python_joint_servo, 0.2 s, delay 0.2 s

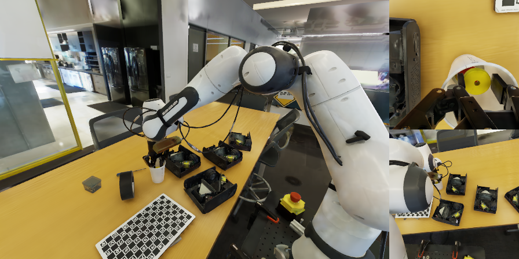R joints -3 40 13 -95 -10 132 15, 668 99 85, -4 2 -100, 2 100 2, 36. Camera 117 462 603, 59 -68 -42, -74 -67 4
arm.servo_j([-0.061, 0.697, 0.231, -1.659, -0.181, 2.312, 0.253])
arm.gripper.move(0.036)

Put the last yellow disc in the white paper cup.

arm.servo_j([-0.048, 0.697, 0.212, -1.676, -0.209, 2.365, 0.274])
arm.gripper.move(0.000)
